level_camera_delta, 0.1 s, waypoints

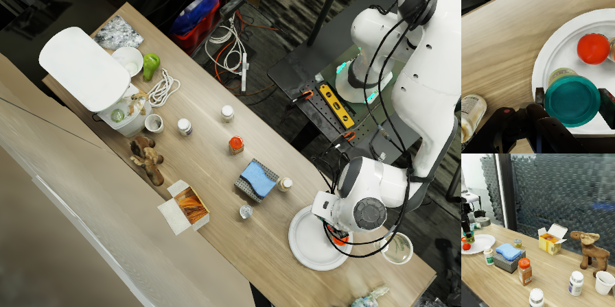R 299 1043 6, 2 100 0, 37 -1 -93, 50. Camera 1165, 0 98 19, 100 0 0

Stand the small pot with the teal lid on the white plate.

R495515485500498501460
